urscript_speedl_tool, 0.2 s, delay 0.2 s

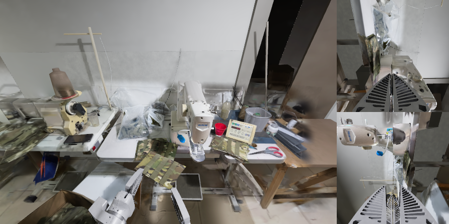R 19 529 284, -34 -1 94, 0 100 1, 34. L -126 530 385, 31 0 95, 0 -100 0, 3. Base. Camera 646, 0 50 86, 100 1 0

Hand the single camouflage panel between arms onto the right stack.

speedl(in_tool([-0.005, 0.000, 0.024, 0.02, -0.02, 0.00]), a=5) # right
rq_move(203) # right
speedl(in_tool([0.000, 0.000, 0.000, 0.00, 0.00, 0.00]), a=5) # left
rq_move(255) # left
set_base([0.000, 0.000, 0.00])
